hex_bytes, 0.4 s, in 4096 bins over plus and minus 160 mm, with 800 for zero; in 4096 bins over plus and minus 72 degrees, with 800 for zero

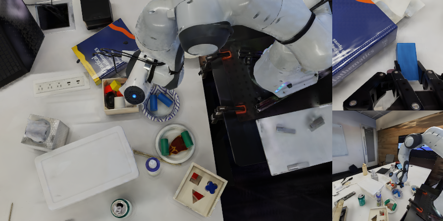R -77 1353 572, 7 77 63, 100 -1 -9, 30. Camera 1379, 0 96 28, 100 0 0

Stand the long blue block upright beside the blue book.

98787A5587166416FBFFE
